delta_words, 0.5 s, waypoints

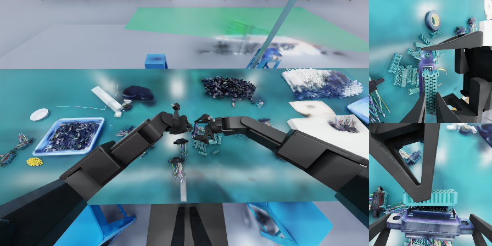R 60 491 241, -86 49 12, 13 -1 99, 93. L 30 460 235, 71 68 17, 70 -70 -10, 12. Base. Camera 628, 0 87 50, 100 0 0

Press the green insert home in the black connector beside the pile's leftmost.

R right 0 close 41 L right 1 down 4 away 1 tipnear 1 close 12
